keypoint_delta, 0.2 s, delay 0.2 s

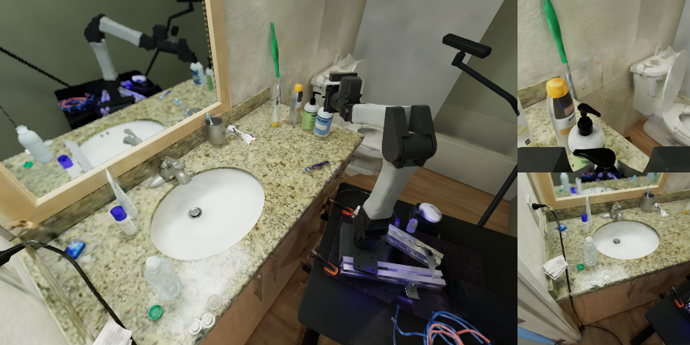R 283 505 905, -12 23 97, 99 0 12, 22. Camera 671, 0 70 71, 100 0 0

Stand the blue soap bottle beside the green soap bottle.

R499519493523512501479512495
